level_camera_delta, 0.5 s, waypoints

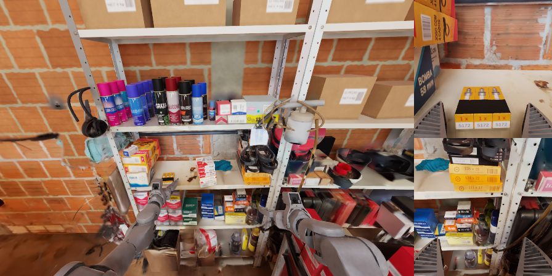R 294 610 470, 3 64 77, 100 -1 -3, 119. L -257 656 715, 0 24 97, 100 0 0, 118. Base. Camera 676, -1 46 89, 100 2 0

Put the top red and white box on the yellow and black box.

R500500500500500500500 L501472415500500500502 B500500500
